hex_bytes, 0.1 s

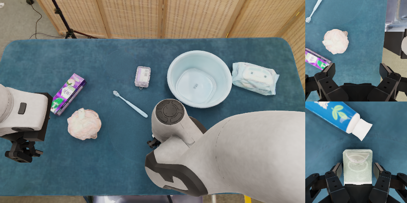R 42 784 156, 0 100 0, -80 0 -61, 62. L -283 513 112, -1 100 -3, 0 -3 -100, 85. Camera 807, 0 93 37, 100 0 0

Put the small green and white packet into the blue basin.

800800800800800800C01800800800800800800000
